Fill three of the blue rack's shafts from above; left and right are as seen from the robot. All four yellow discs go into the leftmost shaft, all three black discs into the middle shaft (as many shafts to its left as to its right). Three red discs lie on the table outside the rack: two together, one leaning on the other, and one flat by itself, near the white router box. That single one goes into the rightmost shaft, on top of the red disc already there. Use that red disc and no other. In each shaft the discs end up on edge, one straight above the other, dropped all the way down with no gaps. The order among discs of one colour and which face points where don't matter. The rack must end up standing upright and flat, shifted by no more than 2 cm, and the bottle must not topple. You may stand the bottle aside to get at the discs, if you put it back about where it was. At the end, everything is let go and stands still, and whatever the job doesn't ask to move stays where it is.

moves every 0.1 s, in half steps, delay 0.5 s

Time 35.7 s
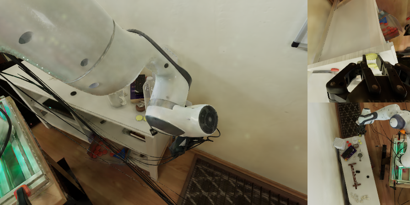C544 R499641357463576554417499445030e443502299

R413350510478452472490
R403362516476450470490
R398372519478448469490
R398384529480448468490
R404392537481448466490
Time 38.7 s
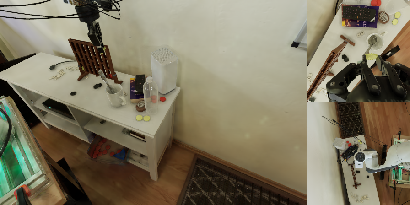C544 R442575410508600500516499401030e379440334

R461476577506478485490
R455476576509476485490
R452476578509472485490
R444476587510470484490
R433478589512466483490
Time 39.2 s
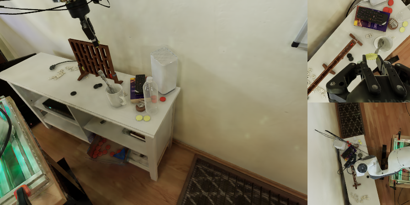C544 R433573422519598503531497405030e377440335

R427480591513466484490
R427482585513466487490
R425484582514466489490
R423484584517464489490
R428486577515466490490
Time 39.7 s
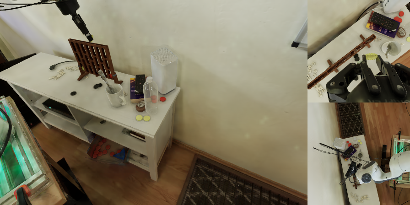C544 R423571432528596510546496411030e375440336

R424488578518464491490
R421488578519462492490
R433488570518468494490
R439490568518468496490
R446490568519468495490
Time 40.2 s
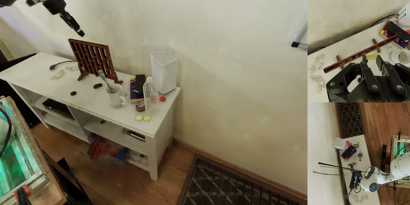C544 R410570443534591522564495423030e375440338

R452490568519470498490
R458496563520468500490
R464498561520470500490
R473498557518474501490
R484500551514482502490
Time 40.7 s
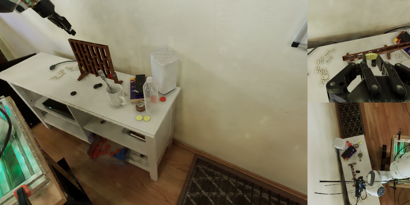C544 R396570450533587537579496439030e377441340

R490500549511490504490
R496500547511494504490
R498500545510498503490
R499502544508498501490
R502498544508500501490
